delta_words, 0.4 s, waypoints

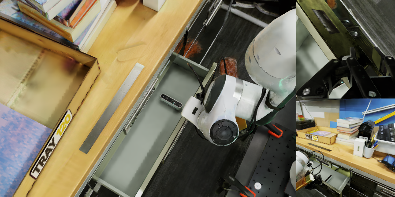R 179 1154 455, -1 85 52, 26 51 -82, 30. Camera 1300, 0 92 39, 100 0 0

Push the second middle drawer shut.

R left 84 down 15 away 43 tipaway 10 ccw 1 tipleft 7 open 1
